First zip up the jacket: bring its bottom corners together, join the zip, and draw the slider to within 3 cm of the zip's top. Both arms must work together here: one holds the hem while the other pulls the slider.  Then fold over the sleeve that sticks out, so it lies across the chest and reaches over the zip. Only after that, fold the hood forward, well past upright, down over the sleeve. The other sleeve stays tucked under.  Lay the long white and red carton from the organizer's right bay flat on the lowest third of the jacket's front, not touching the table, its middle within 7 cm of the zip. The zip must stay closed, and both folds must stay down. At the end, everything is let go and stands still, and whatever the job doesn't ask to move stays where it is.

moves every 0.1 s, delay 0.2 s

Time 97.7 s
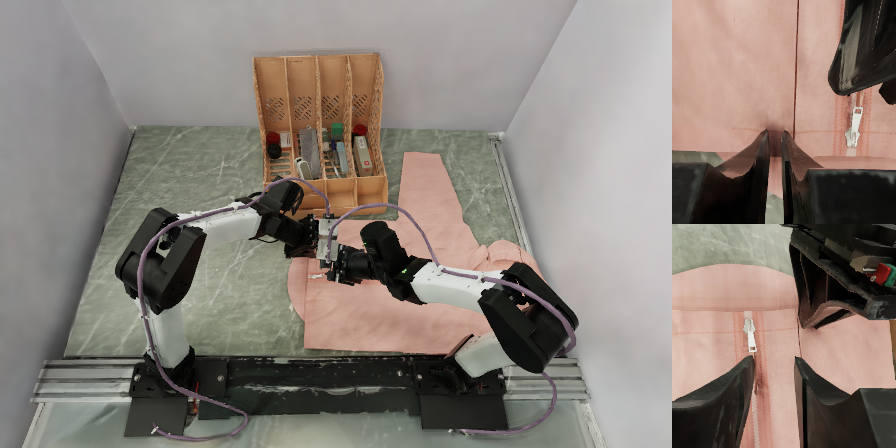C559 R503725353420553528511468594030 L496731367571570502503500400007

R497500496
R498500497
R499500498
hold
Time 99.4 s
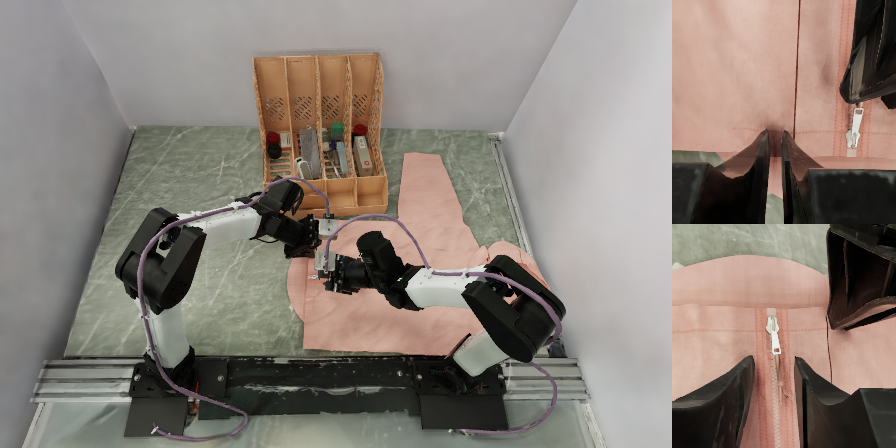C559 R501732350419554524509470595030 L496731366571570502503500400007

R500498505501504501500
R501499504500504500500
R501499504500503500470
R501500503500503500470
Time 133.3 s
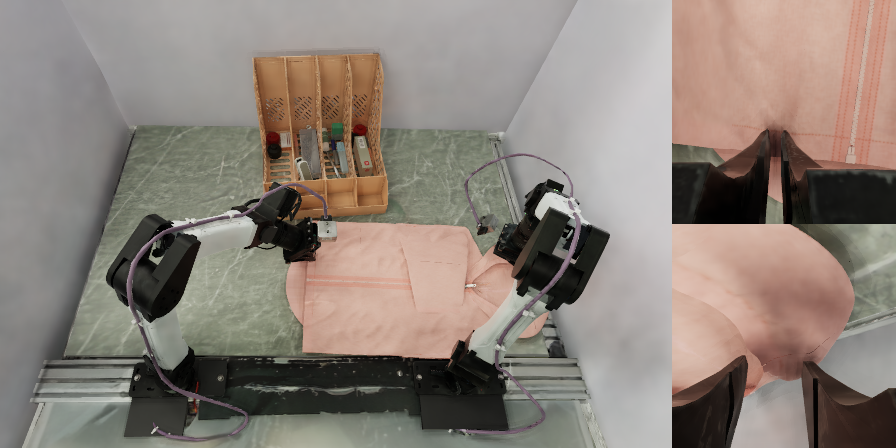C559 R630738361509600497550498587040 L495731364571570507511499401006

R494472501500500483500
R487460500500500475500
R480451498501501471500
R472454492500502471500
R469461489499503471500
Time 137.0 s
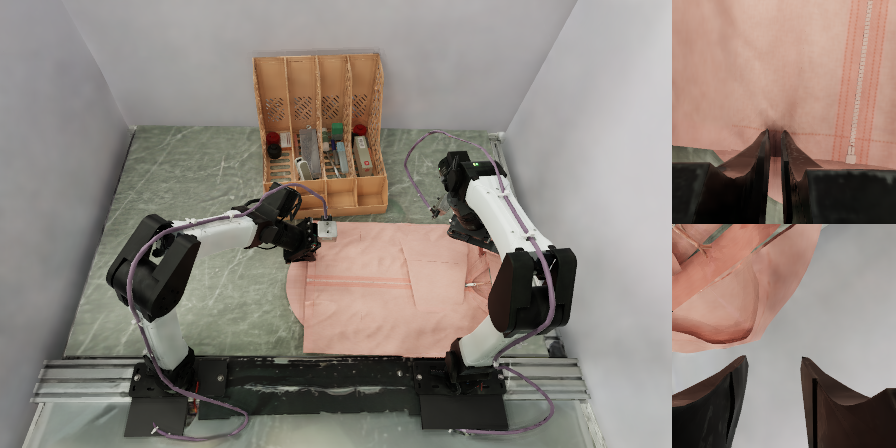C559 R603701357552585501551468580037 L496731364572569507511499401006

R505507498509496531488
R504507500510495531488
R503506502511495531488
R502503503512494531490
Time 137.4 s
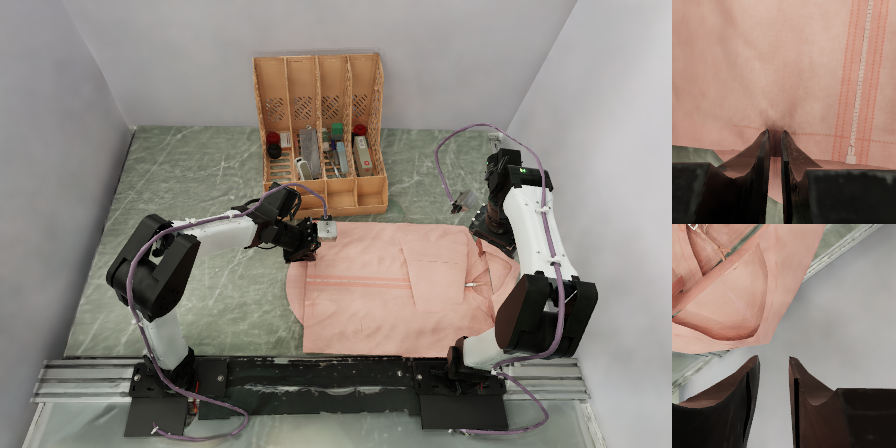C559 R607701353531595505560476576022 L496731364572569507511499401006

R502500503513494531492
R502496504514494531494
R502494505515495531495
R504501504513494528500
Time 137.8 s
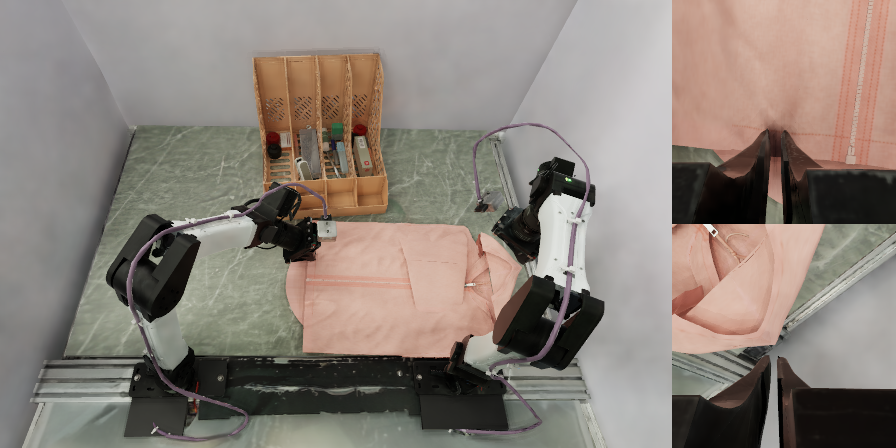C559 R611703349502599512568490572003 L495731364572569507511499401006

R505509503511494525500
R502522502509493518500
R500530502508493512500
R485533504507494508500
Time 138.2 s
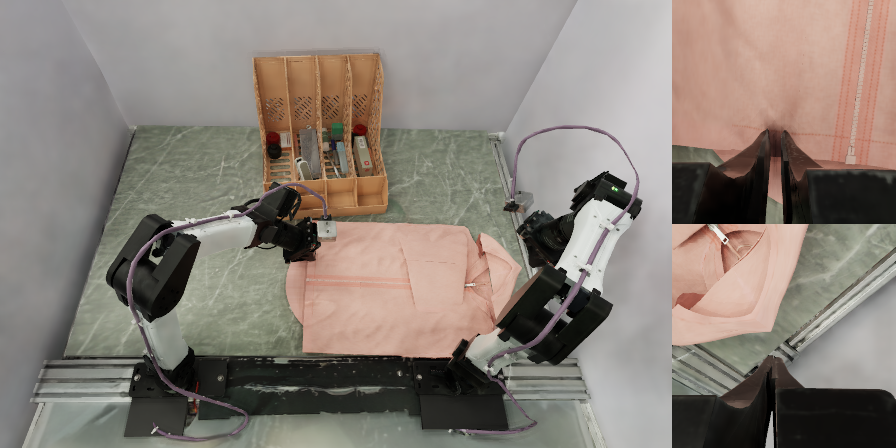C559 R615703347480596521571500570000 L495731364572569507511499401006

R475534506506495505500
R465521510508497502500
R458509514509498500500
R465501514509500501500
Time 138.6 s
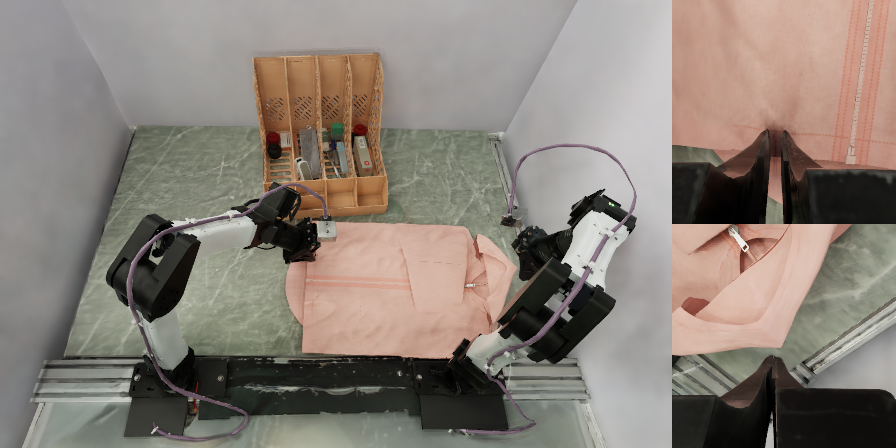C559 R612712343471594518568507573000 L495731364572569507511499401006

R464502513507502502500
R462505511505504504500
R466507509504504504500
R465509509504503504500
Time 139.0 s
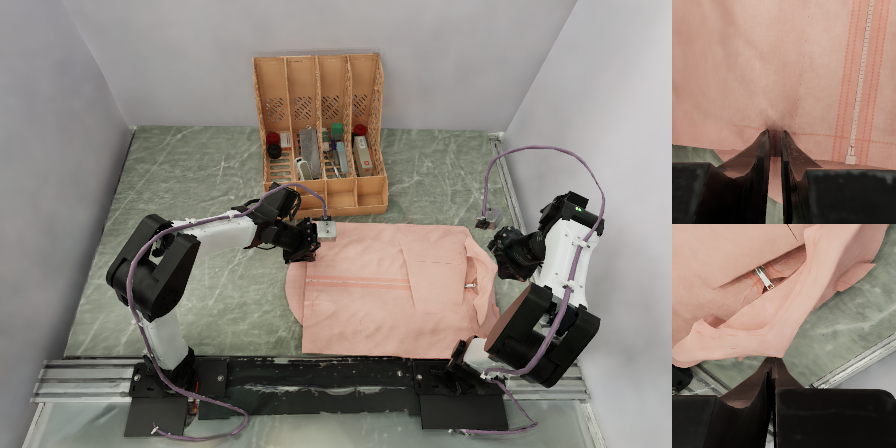C559 R600712344473594521565502576000 L495731364572569507511499401006

R468513509504504503500
R469521509503504503500
R472524510503503503500
R481522511504504502500
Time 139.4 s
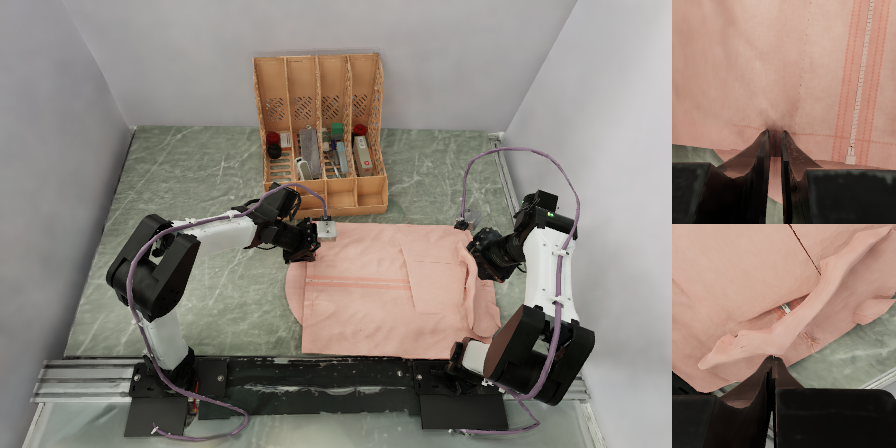C559 R590714344472593522565502576000 L495731364572569507511499401006

R490520512504504502500
R495518512505503501500
R498517512505503501500
R499514511505502501500
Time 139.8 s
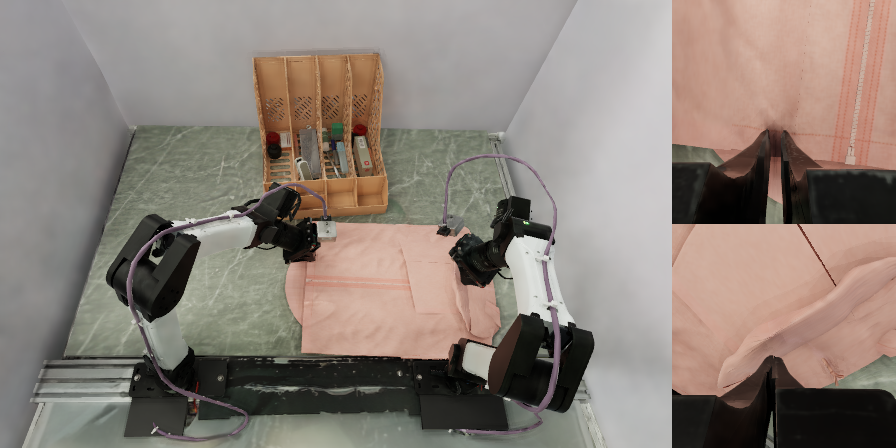C559 R582720344471593520565504576000 L495731364572569507511499401006

R499513510504501501500
R500512510504500501500
R501514509504500501500
R501515508503500501500
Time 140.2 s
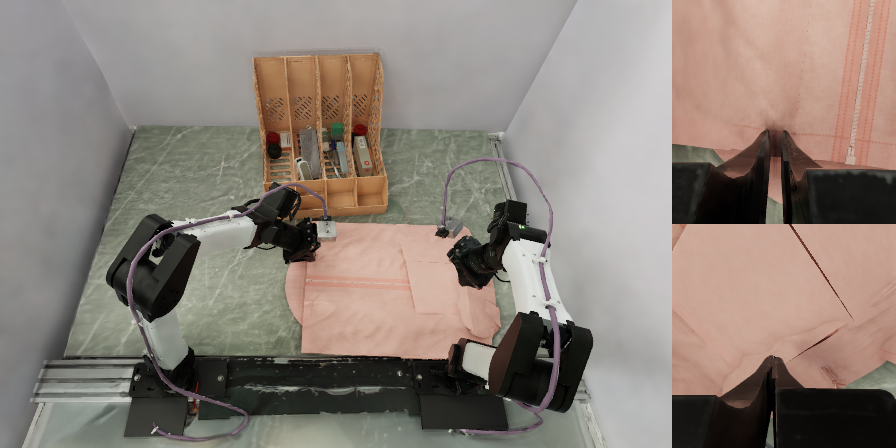C559 R582723345472593522567503574000 L495731364572569507511499401006

R501514507503500501500
R500511508503499501500
R500510508503499502500
R500508507502499502500
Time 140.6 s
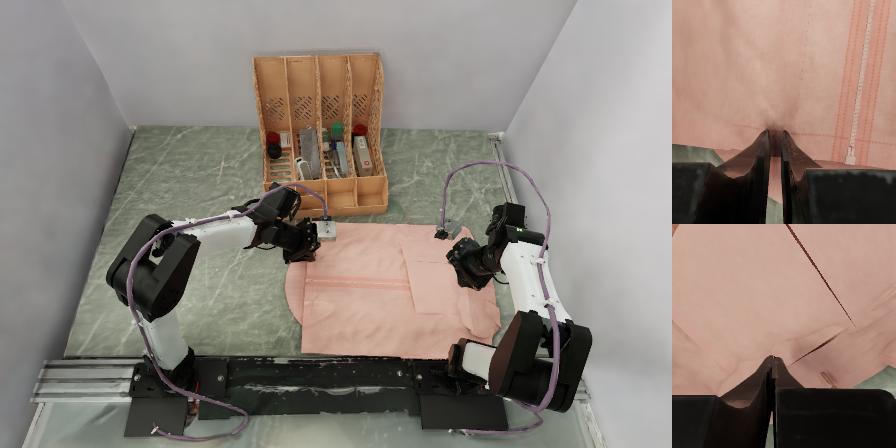C559 R582725345472593523567502574000 L495731364572569507511499401006

R499508506
R499508506
R499507506502499502500
R499506505
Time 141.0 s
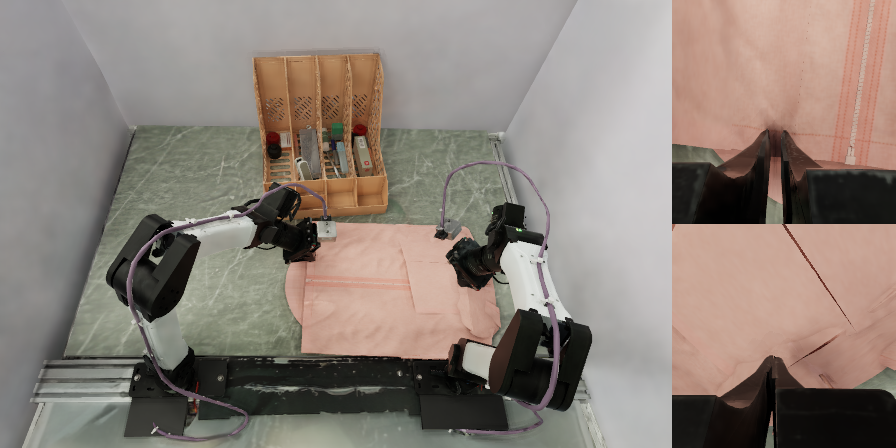C559 R582726345472593523567502574000 L495731364572570507511499401006

R498503504502499502500
R498501504502499502500
R498500502
hold
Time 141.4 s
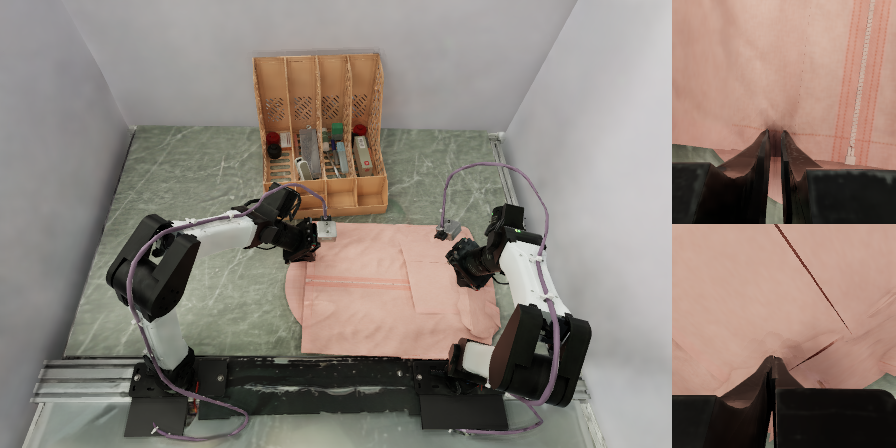C559 R583728346472593524567502574000 L495731364571570507511499401006

hold
hold
hold
hold
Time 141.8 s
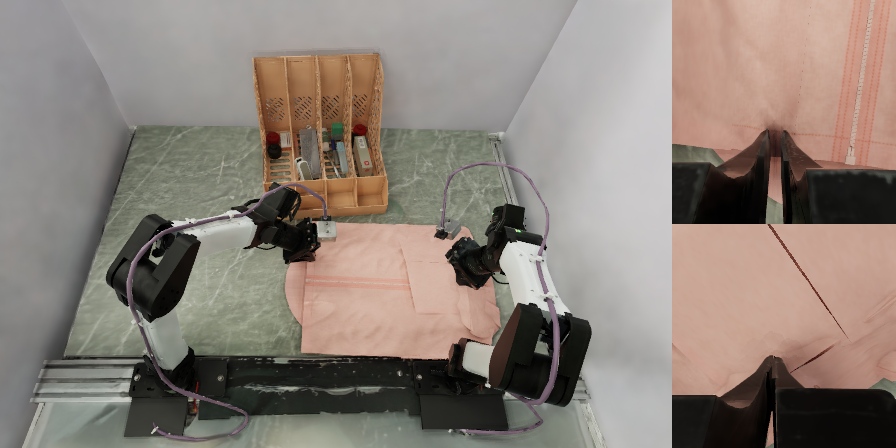C559 R582728347470592525567501574000 L495731364571570507511499401006

R497486503500500499540 L501500500500501500514
R495472508500500499540 L501500500500500500507
R493458512500500499533 L501500501500500500506
R495459514 L501499502
R491468515500505500500 L501484502
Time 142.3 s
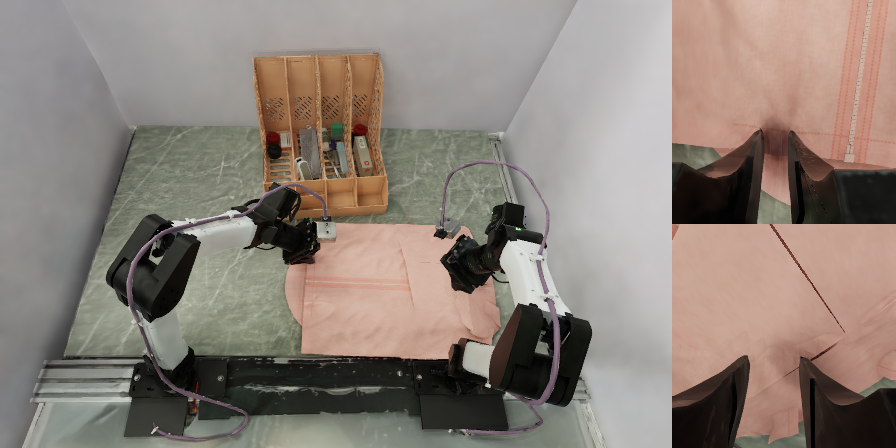C559 R582727347470592524566502575037 L495731364571570507511499401016

R486478514498507501500 L501469502
R482478519499509501500 L502454502
R487479519501509500500 L503456505
R486483526503513500500 L502463504
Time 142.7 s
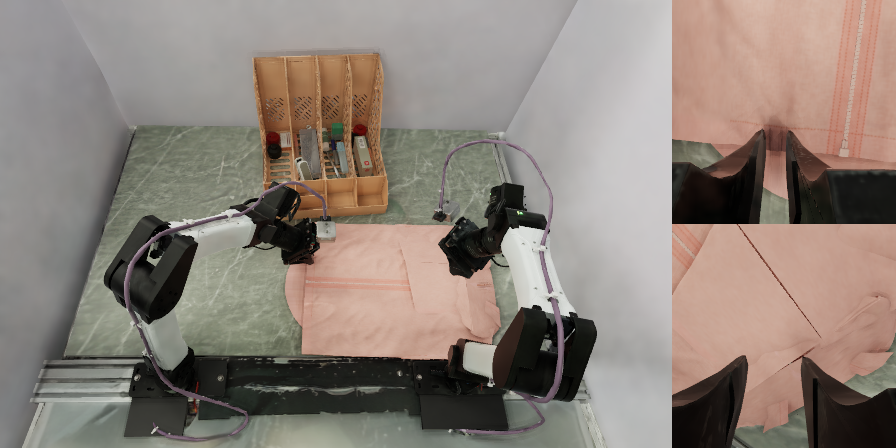C559 R578716353468591527566501575040 L495729363571571506511498401013

R483489533504515501500 L500474500
R477491542506517501500 L499477499
R482490540508515500500 L500479500
R483487544510517500500 L489479498500495500500
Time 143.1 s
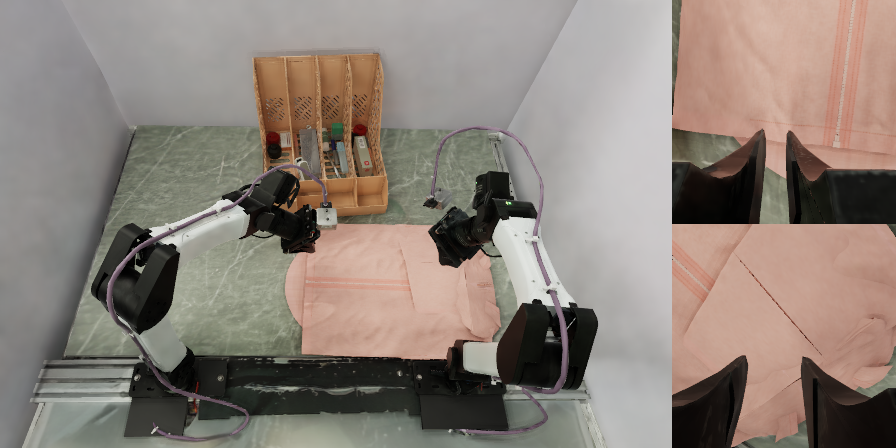C559 R573714357468591528570503571040 L495718364572569508510500401013

R482485547511518501500 L478482495500490500500
R478485553512519501500 L467484492500486500500
R481486546511516501500 L469492494499486501500
R481485547511517501500 L467497494498485502500
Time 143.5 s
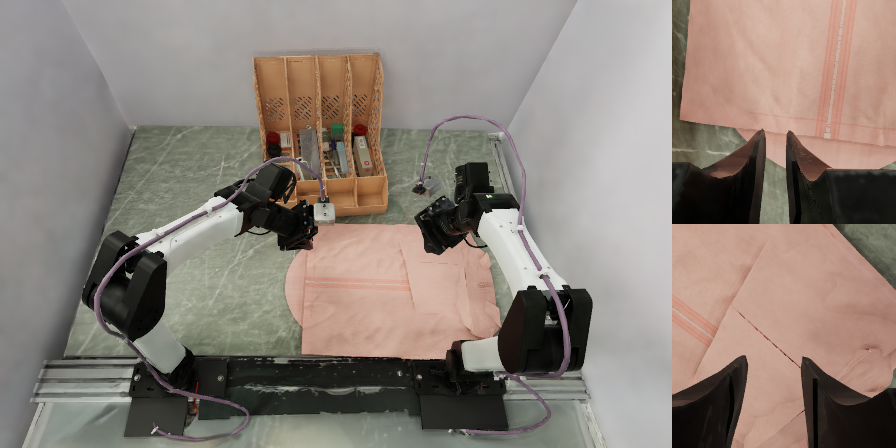C559 R564714366470589534578502563040 L493710363572569510513501401013

R480484549512518502500 L467500494497484502500
R476483555513519502500 L461500492496482502500
R479484547513516502500 L468498495497484502500
R480483548513517502500 L469496496497484501500
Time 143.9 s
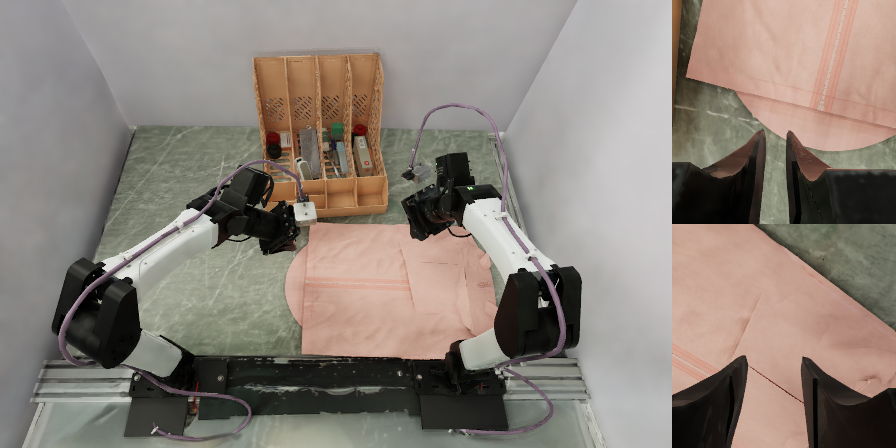C559 R558715375473588540584501554040 L483707359570568519525502403013

R479481549513518502500 L468499494497484502500
R474480556514519503500 L461501491495481502500
R478481548513516503500 L467501493496484502500
R479481547513517503500 L480503496496489502500
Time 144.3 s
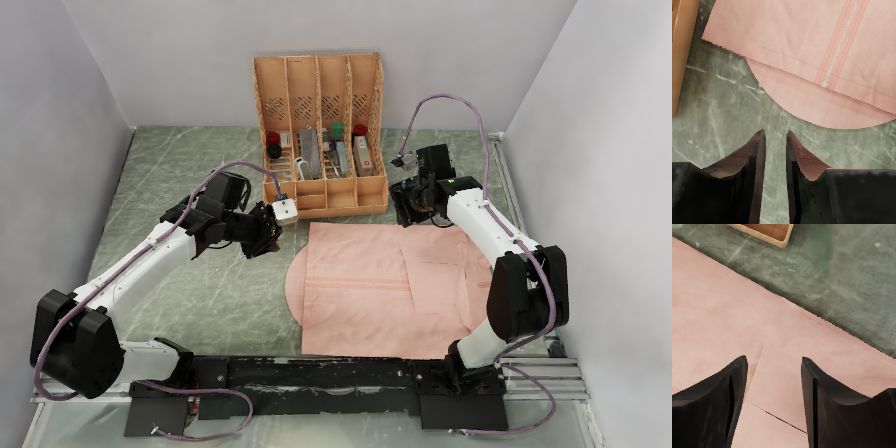C559 R551715385477585547590500544040 L473703357568568529538502407013

R479480548514518503500 L491508499496494502500
R474479555515520503500 L495512500495496502500
R476480547514516503500 L496512501495496502500
R479481547513517503500 L496511502496496502500
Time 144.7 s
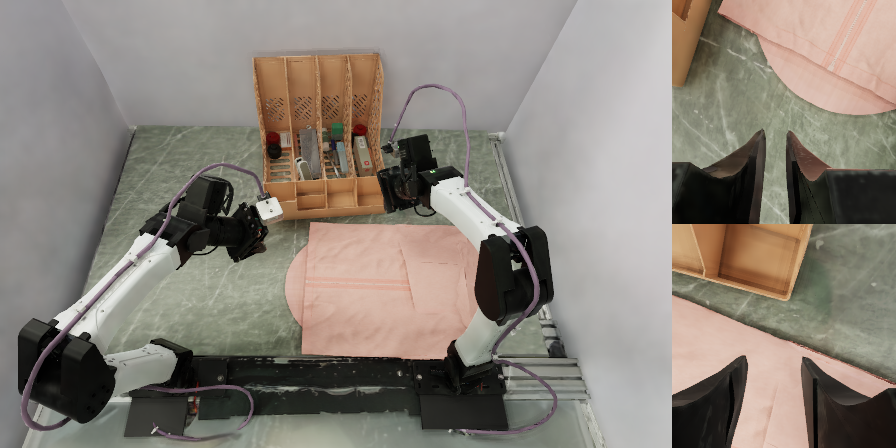C559 R544715395481583553594500534040 L468700355565567535545503411013

R482480549513517504500 L496511502496496502500
R479478557514518504500 L497510502496497501500
R483480547513515503500 L498508502497498501500
R486482546511512502500 L499504503
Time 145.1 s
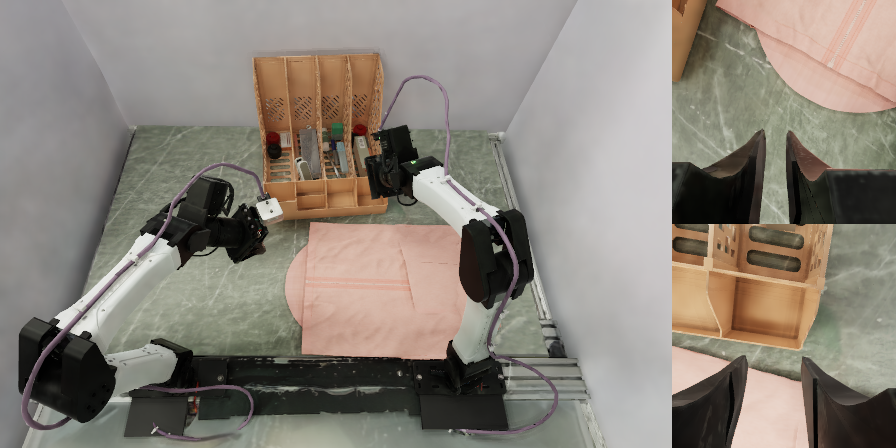C559 R537715405485580559597500524040 L467702355564569535547501412013

R490482548509509501500 L500500502
R491481557509507501500 L500498502
R494484545507506501500 L501498501
R499491537505506500500 L501498501
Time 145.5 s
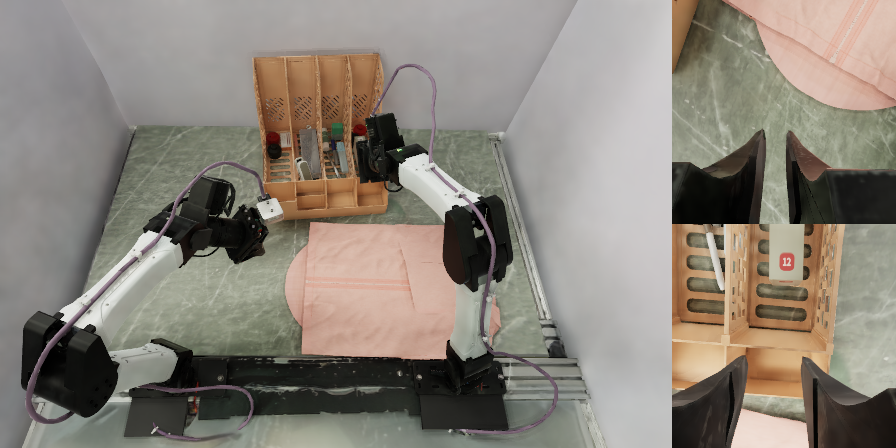C559 R531715418488576564598501518040 L466704355562570534549499413013

R503494533503506499500 L501498501
R501493537504505499500 L501498501
R501493534504505500500 L501498501
R502497525504504499500 L501498501
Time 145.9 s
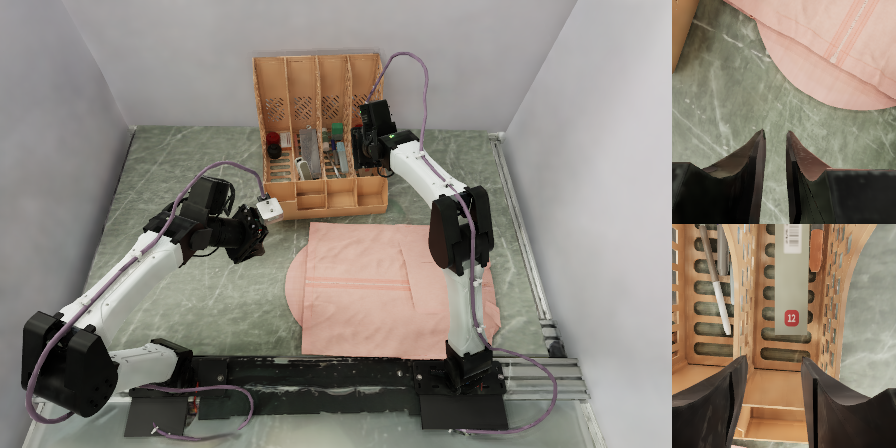C559 R529715427488575565599502517040 L466704355562570534549499413013

R503496519504504499500 L501498501
R502495517504503499500 L501498501
R501492517505503500500 L501498501
R502492517505503500500 L501498501
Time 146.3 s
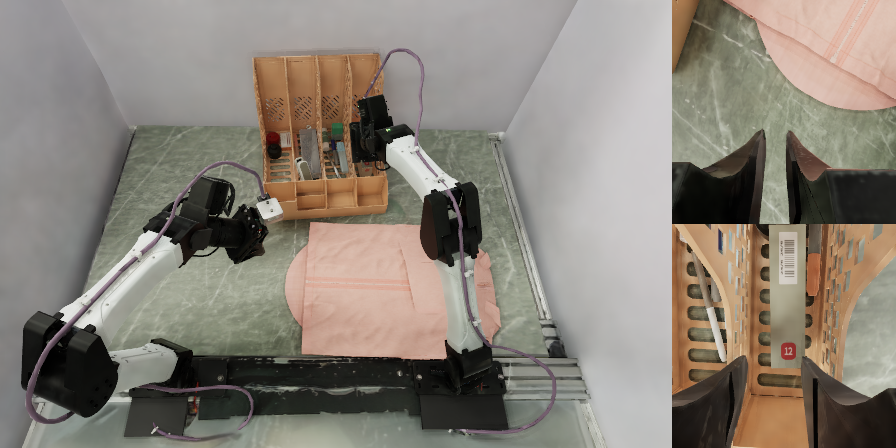C559 R528718434489575565599501515040 L466704355562570534549499413013

R502492517505503500500 L501498501
R501491518505503500500 L501498501
R501491517505503500500 L501498501
R502490513505503500500 L501498501
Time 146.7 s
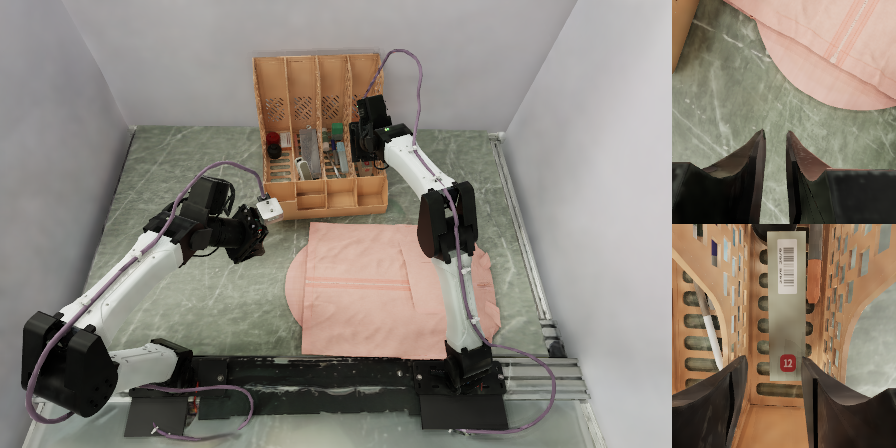C559 R528720437489576565599502515040 L466704355562570534549499413013

R502488510505503499500
R502486509505503499500
R502486509505503499500
R502486509505503500500
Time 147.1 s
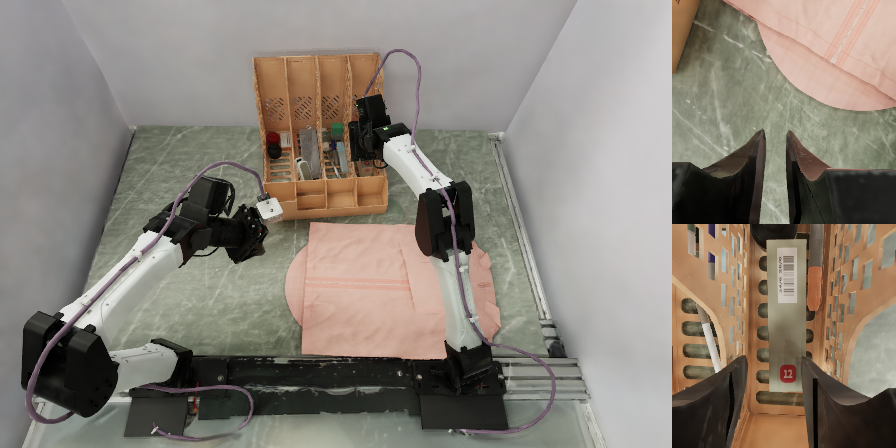C559 R528722438489576565599502515040 L466704355562570534549499413013

R502487509505503500500
R503491507504502499500
R502495505503502499500
R501496504
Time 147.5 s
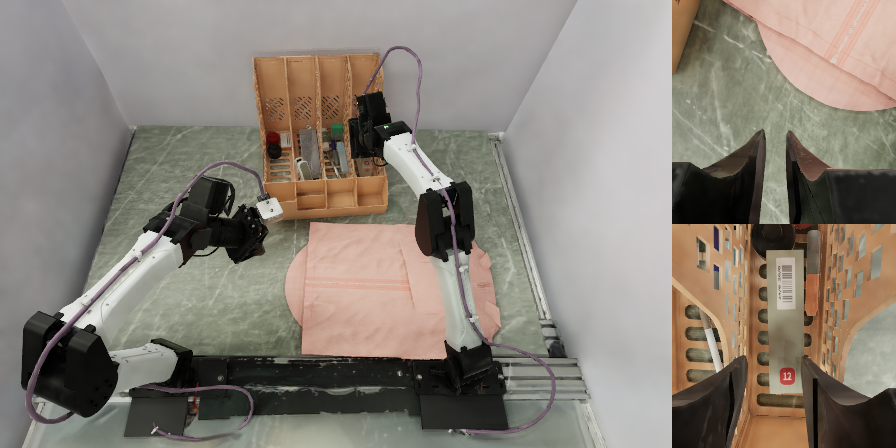C559 R528719439490574566599501514040 L466704355562570534549499413013

R500498503
R499498502
R499499502
hold
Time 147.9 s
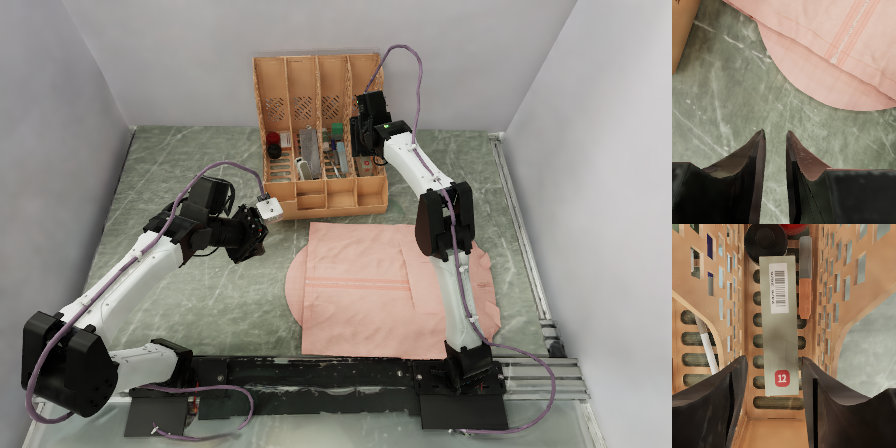C559 R529718440492573568599500512040 L466704355562570534549499413013

hold
hold
hold
hold
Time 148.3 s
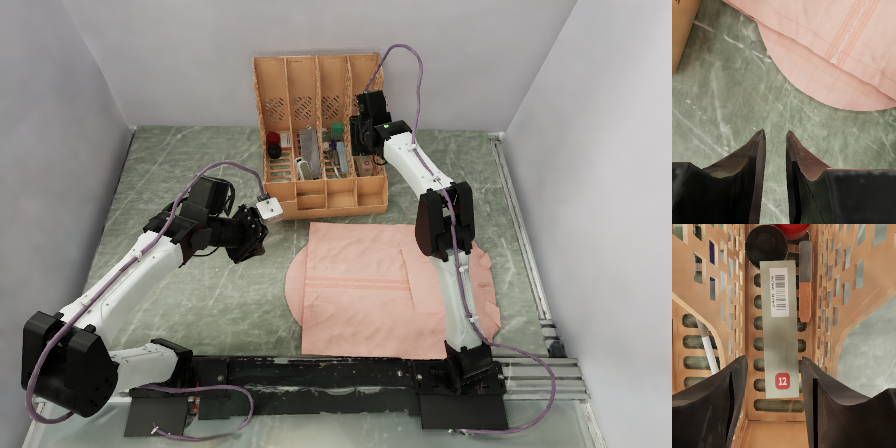C559 R528718441491572568599500512040 L466704356562570534549500413013

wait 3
R501504500499498500500
R503507501498496500500
R503511501498496500500
R503515501499497500500
R502512501
R500514499
R500516497
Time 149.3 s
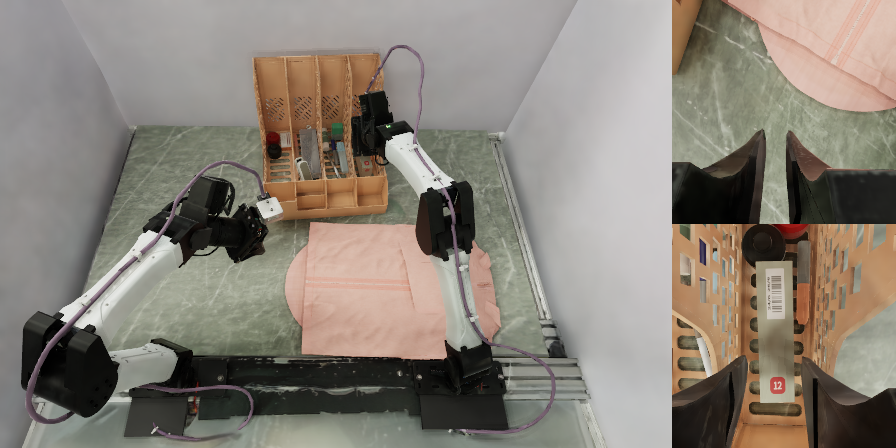C559 R529720442490573568599501514040 L466703356562570534549500413013

R500518496
R500518496498498500500
R500514496
R500511497
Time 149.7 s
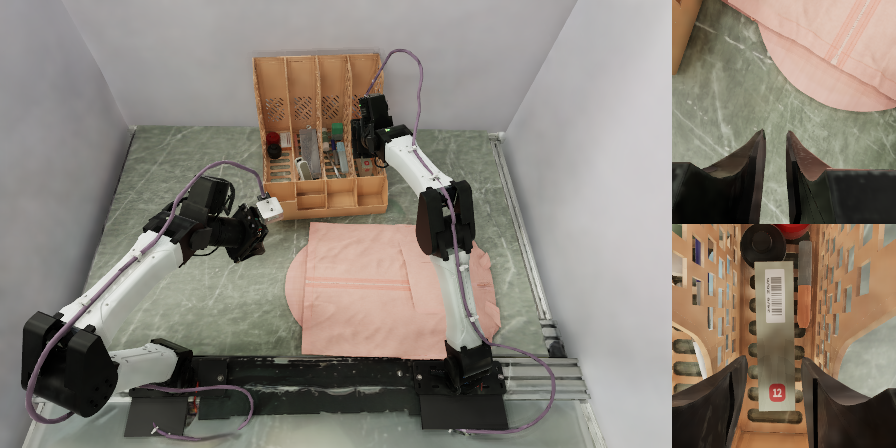C559 R529722442490572568599501514040 L466703356562570534549500413013

R501511496
R501510496
R502512495497499499500
R502512495497499499500
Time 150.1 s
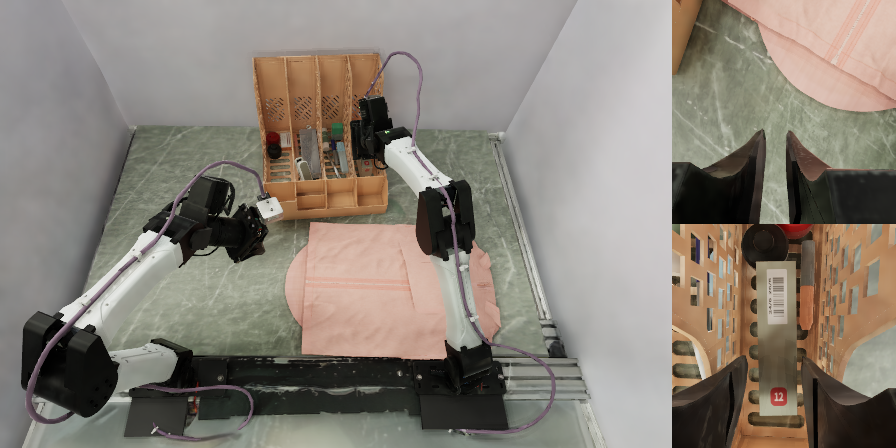C559 R529723442489572569599501514040 L466703356562570534549500413013

R502513495497499499494
R502515495497499499494
R502515495497499499500
R502515495497499499500
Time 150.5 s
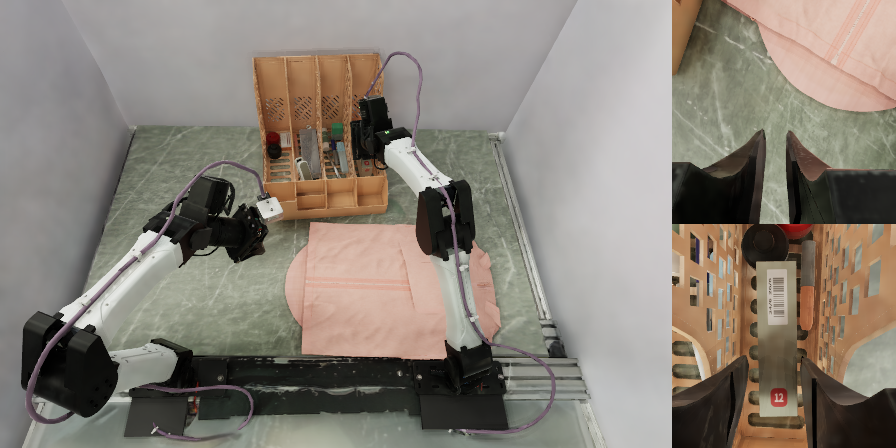C559 R529723442489572569599501515037 L467703356562570534549500413013

R502514494497499499500
R502513494497499499500
R502513494497499499500
R502512494497499499500
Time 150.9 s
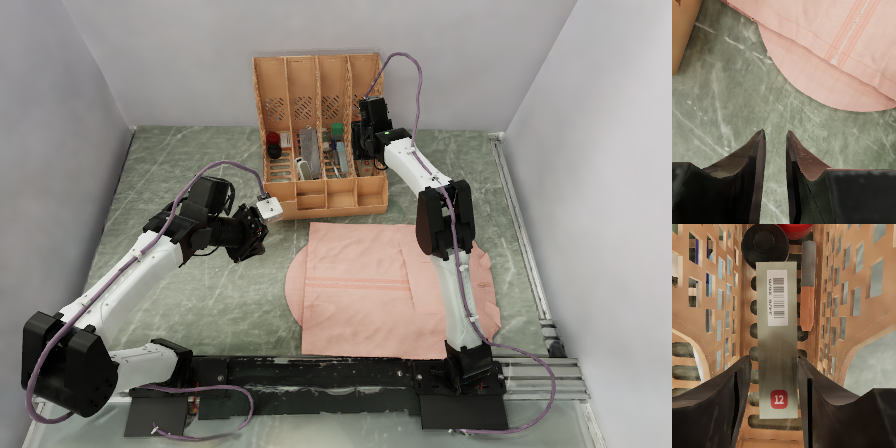C559 R529724442489571569599501515035 L467703356563570534549500413013

R502512494497499499500
R502512493496499499500
R502512493496499499500
R503510493496499499508
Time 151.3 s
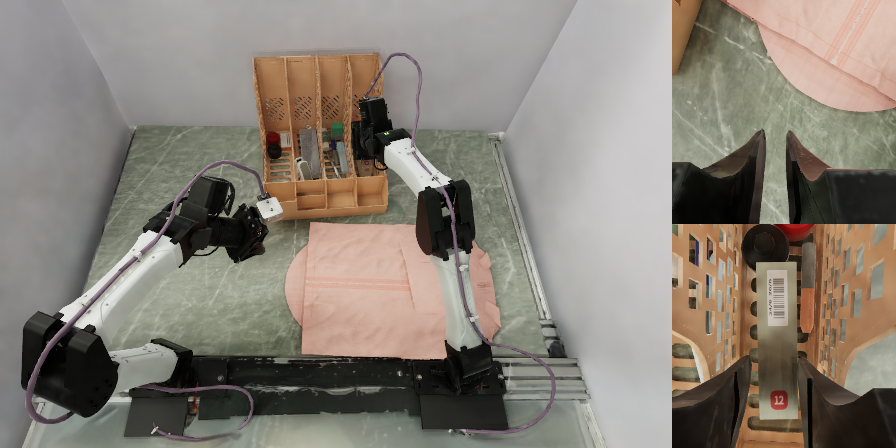C559 R529724443489571570599501515035 L467703356563570534549500413013

R503507494496499499508
R504504494496499498506
R504499495497499499500
R503498497
R504499497
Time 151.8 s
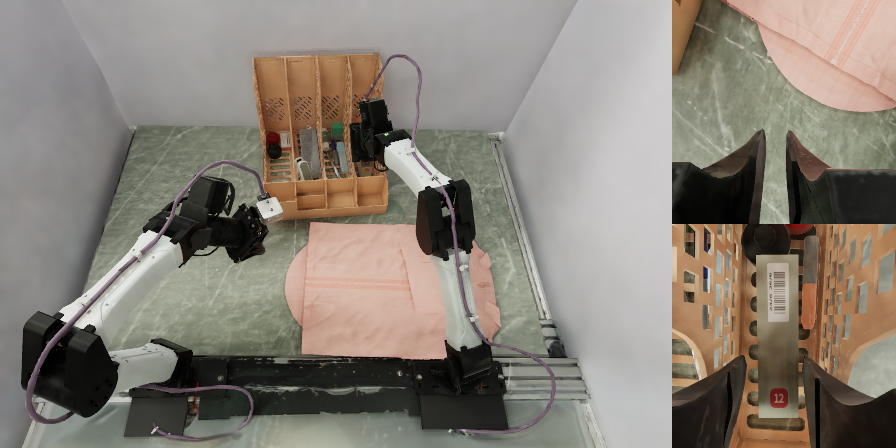C559 R529725442488572568599502515042 L467703356563570534549500413013

R504500497
R504502497
R504502497
R504502497
R504503497
R504505497
R504506497498500499493
R504507497498500499493
R504505497498500499494
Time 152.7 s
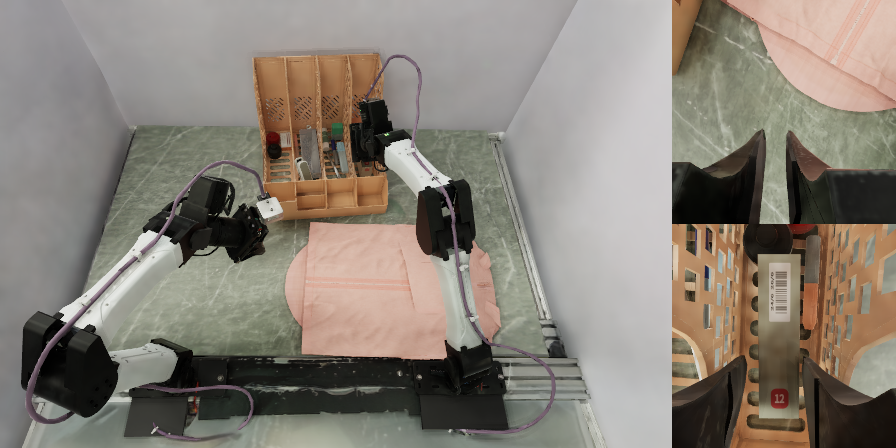C559 R528726442487572568599502516041 L467703356563570534549500413013

R503501499
R503501499
R503501499
R503501499
R503501499
R503501499
R502501499
R503501499
R502501499
R502501499
R502501499
R502501499
R502501499
R502501499
R502501499
R502501499
R502501499
R502501499
R502501499
R502501499
R502501499
R502501499500501499466
R502501499500501499466
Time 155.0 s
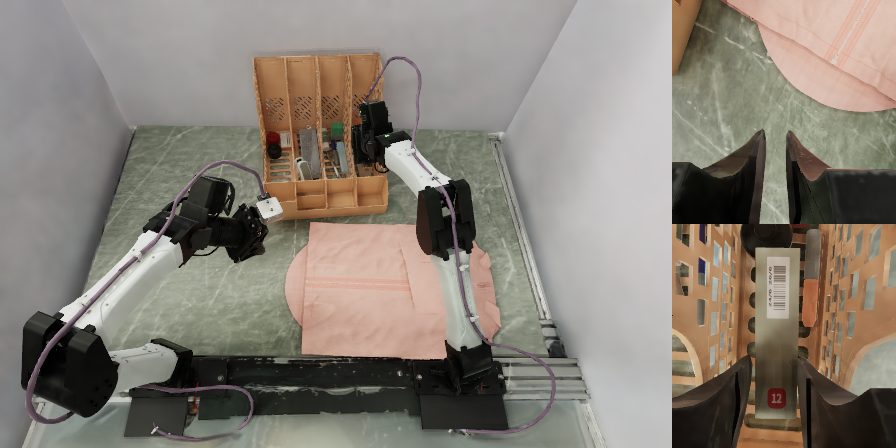C559 R529727441487573567599502517034 L467703356563570534549500413013

R500500500500500499471
R500500500500500499471
R500500500500500499471
R499483500
R499466500
R499447499504500500490
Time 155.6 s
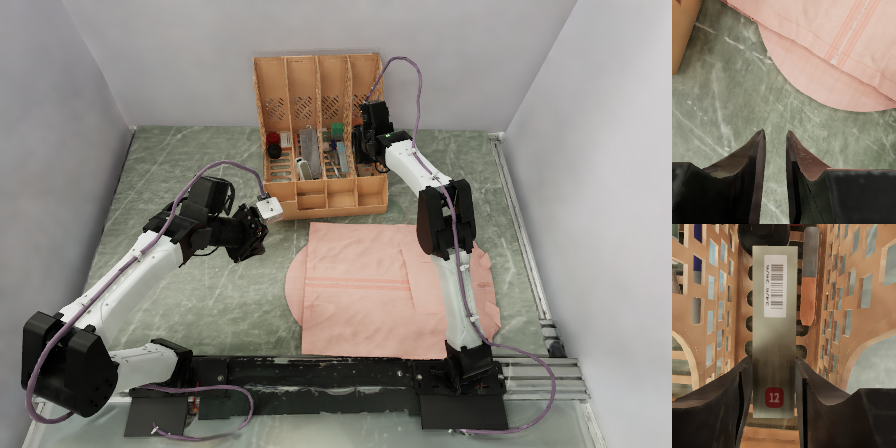C559 R529727441488573567599501517030 L467703356563570534549500413013

R496431502511500502490
R492417505517500504490
R490419507518499505490
R488422510519499505490
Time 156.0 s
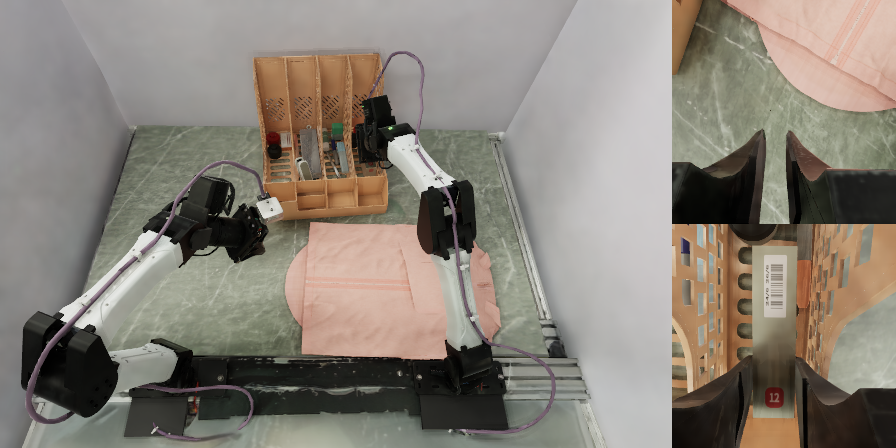C559 R532724438491578562599499516030 L467703356563570534549500413013

R486431513519499506490
R486422512520499506490
R485428511519498506490
R484429511519498506490
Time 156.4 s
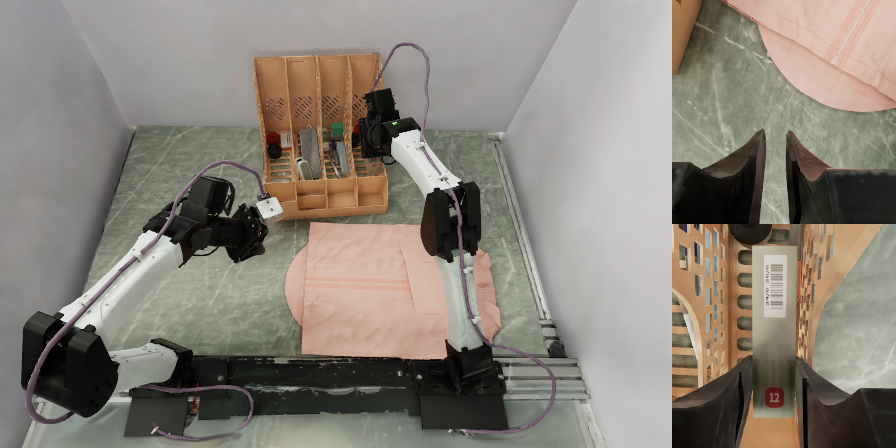C559 R533717437492577564599498515030 L467703356563570534549500413013

R483429513520498507490
R483433514519498507490
R483437513518498507490
R483439513518498507490
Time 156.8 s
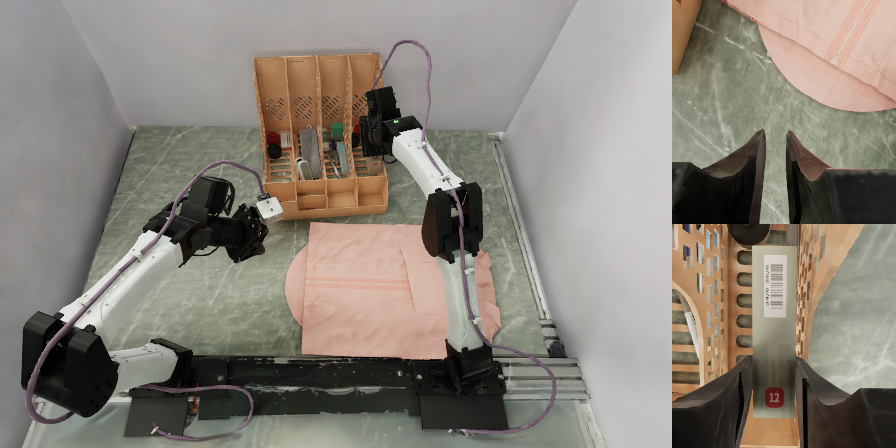C559 R534715437492576564599497515030 L467703356563570534549500413013

R485441514517498507490
R486447514516499506490
R487462513513499505490
R491483509508499503490
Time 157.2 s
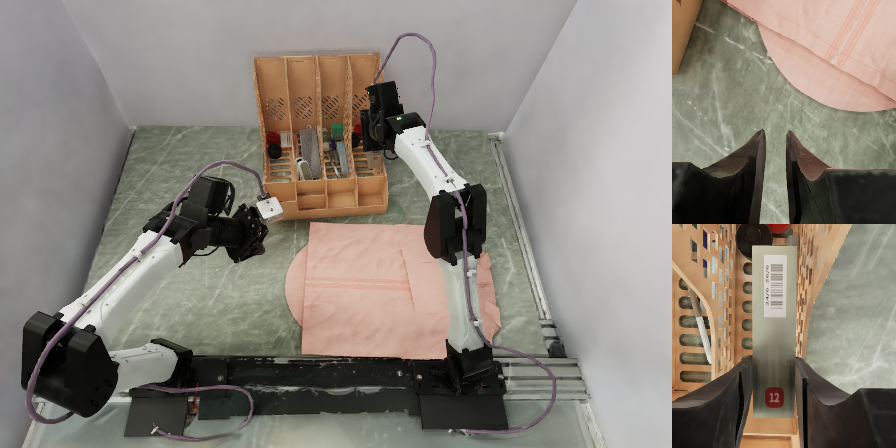C559 R534709437491573567599498515030 L467703356563570534549500413013

R496503505
R501515503
R502518501496501499490
R502518500496501499490
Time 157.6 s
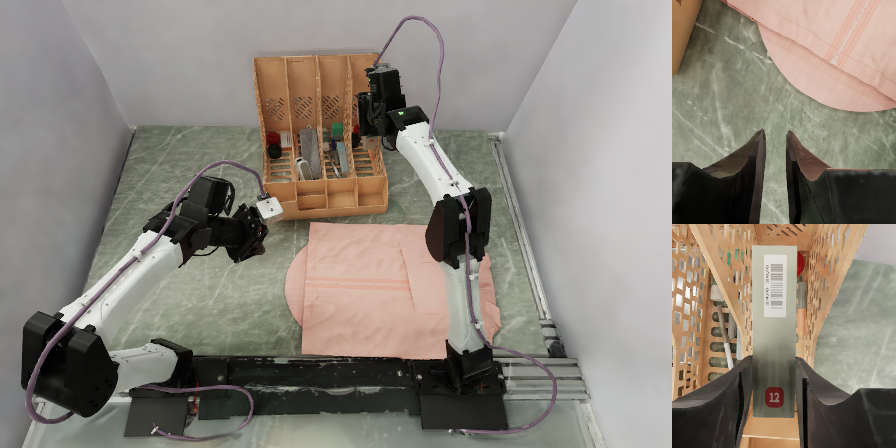C559 R530695440486562577599501517030 L467703356563570534549500413013

R501517499496500499490
R501518499496500499490
R501517499496500499490
R500516499496500499490
R500513499497500499490
R500508499
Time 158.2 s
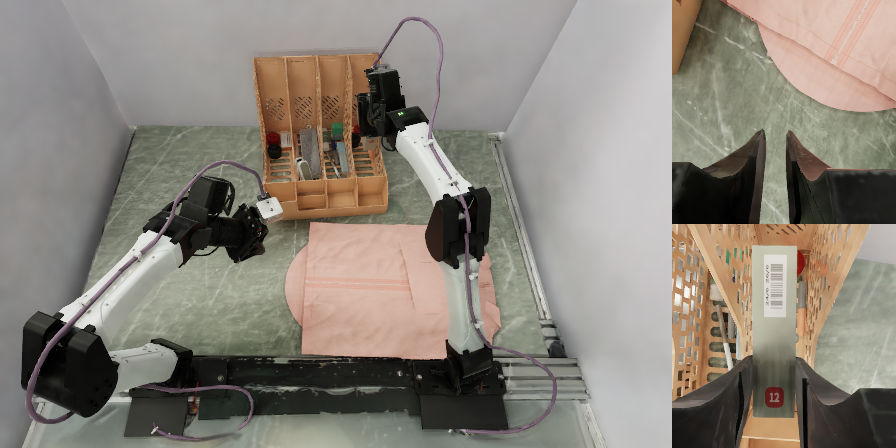C559 R530697441487563577599501517030 L467703356563570534549500413013

R500501498
R500497499
R500497499
R501497499
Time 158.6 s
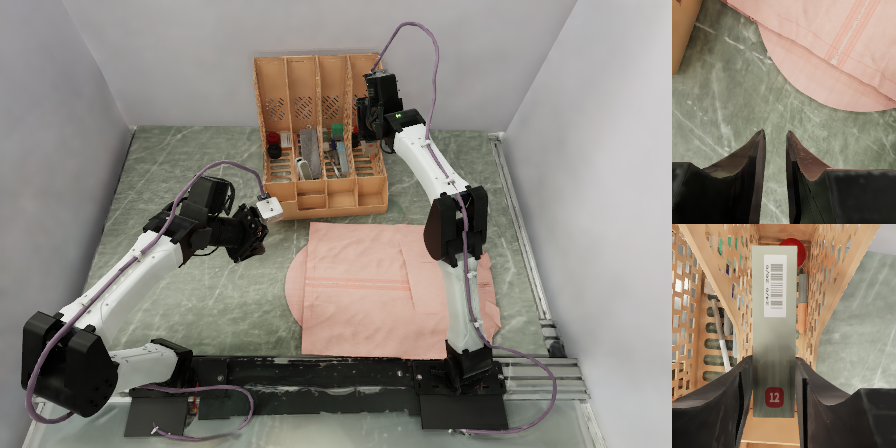C559 R530700441487565575599500517030 L467703356563570534549500413013

R501497499
R503496484499499503490
R505495469498498506490
R506492456497497510490
R504472467502498511490
R502455475508499514490
R502455473508498515490
